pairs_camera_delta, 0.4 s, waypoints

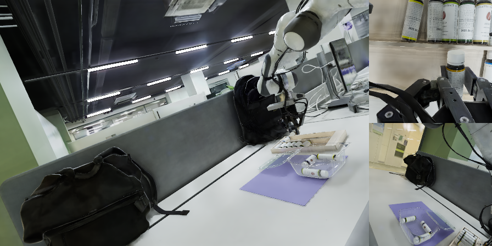R 589 53 975, 21 97 -9, -56 20 81, 23. Camera 377, -38 -93 -5

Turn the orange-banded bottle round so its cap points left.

position x=-13 y=+1 z=+17 rotation rx=+1.2 ry=+0.7 rz=+0.3 grip=-23
